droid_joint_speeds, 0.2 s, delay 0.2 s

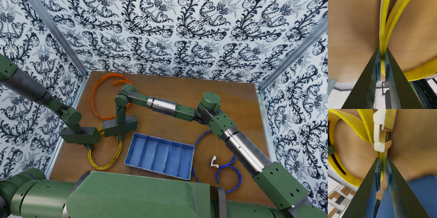R joints -17 121 6 -49 89 84 48, 261 220 31, -31 19 -93, 46 -83 -32, 9. L joints 147 -75 -94 -128 -146 16 -31, 198 361 23, -31 -10 -94, 8 -99 7, 6. Camera 65 -34 829, 44 4 -90, 10 -99 0

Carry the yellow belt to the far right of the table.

[0.16, -0.02, 0.12, -0.09, 0.05, 0.13, 0.21, 1.00, -0.34, 0.02, -0.09, -0.06, -0.02, 0.30, -0.02, 1.00]
